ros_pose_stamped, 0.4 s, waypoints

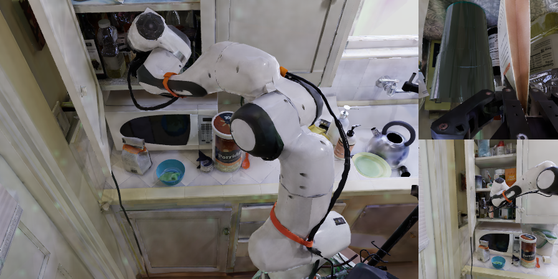R 803 -128 487, 74 -28 -61, 37 93 2, 12. Camera -80 400 1077, 48 -49 -73, -71 -70 0
pose: {position: {x: 0.8034, y: -0.1276, z: 0.4866}, orientation: {x: 0.173, y: 0.879, z: -0.075, w: 0.438}}
gripper: {position: 0.0122}

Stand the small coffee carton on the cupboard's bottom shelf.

pose: {position: {x: 0.8114, y: -0.1251, z: 0.4740}, orientation: {x: 0.163, y: 0.884, z: -0.079, w: 0.432}}
gripper: {position: 0.0121}
